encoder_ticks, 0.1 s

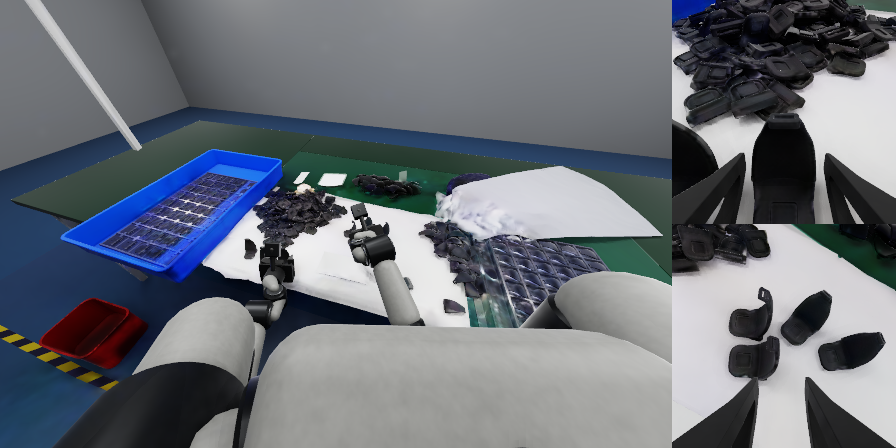R joints 20 -3 -33 -126 -31 66 4, 521 -26 91, 77 1 -64, 21 -95 25, 32. L joints 39 23 7 -128 12 16 -2, 470 250 21, 93 -1 -36, -1 -100 -1, 54. Torso joints 673. Base. Camera 64 62 595, 71 1 -70, 2 -100 0
2271,2018,1674,611,1701,2802,2090,32,2489,2309,2133,587,2187,2232,2029,54,673,0,0,2048

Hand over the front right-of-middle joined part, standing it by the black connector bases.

2265,2005,1701,658,1708,2757,2086,33,2501,2309,2141,573,2187,2237,2029,58,673,0,0,2048
